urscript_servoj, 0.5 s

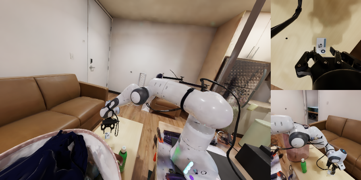R joints -22 87 2 -58 6 135 28, 608 -214 36, -12 17 -98, 81 59 0, 66. Camera 235 406 770, 23 -93 -29, -94 -29 17
servoj([-0.3912, 1.5218, 0.0323, -1.0174, 0.1128, 2.3639, 0.4862])
rq_move(64)

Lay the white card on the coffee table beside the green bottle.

servoj([-0.3914, 1.5417, 0.0314, -0.9875, 0.1114, 2.3466, 0.4993])
rq_move(63)
